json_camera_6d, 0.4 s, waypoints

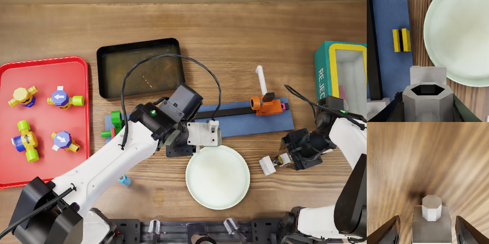R 300 103 892, -26 39 88, 34 89 -29, 50. L 18 52 801, 35 22 91, 6 97 -26, 36. Camera 906, 0 -31 -95
{"right": {"position": [0.300, 0.103, 0.892], "rotation": [0.902, -0.226, 0.368, 0.343, 0.893, -0.292], "gripper": 0.050}, "left": {"position": [0.018, 0.052, 0.801], "rotation": [0.936, -0.139, -0.323, 0.055, 0.965, -0.255], "gripper": 0.036}}

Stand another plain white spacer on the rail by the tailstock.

{"right": {"position": [0.295, 0.111, 0.895], "rotation": [0.897, -0.229, 0.379, 0.353, 0.886, -0.301], "gripper": 0.049}, "left": {"position": [0.081, 0.003, 0.806], "rotation": [0.929, -0.163, -0.332, 0.096, 0.973, -0.209], "gripper": 0.025}}
